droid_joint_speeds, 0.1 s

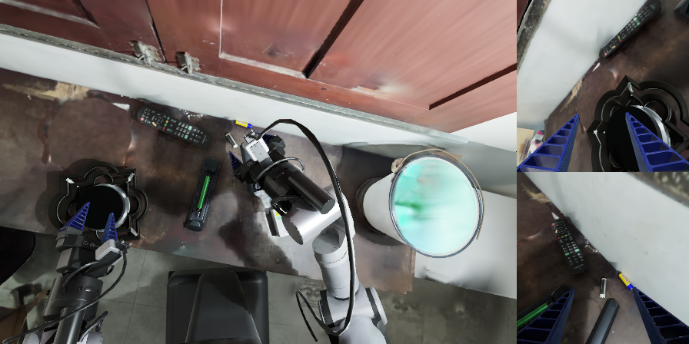R joints -20 -19 14 -115 -30 66 -103, 471 -71 151, 65 48 -59, 64 -77 8, 79. L joints 42 27 -8 -143 -7 27 115, 303 268 152, 89 -6 -45, -39 -59 -70, 61. Camera 303 2 871, 13 -15 -98, -2 -99 15

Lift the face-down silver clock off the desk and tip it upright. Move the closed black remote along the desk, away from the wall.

[-0.34, 0.05, 0.26, 0.54, -0.17, -0.22, -0.26, 0.24, 0.52, -0.18, 0.05, 0.39, -0.56, -1.11, 0.31, 0.42]
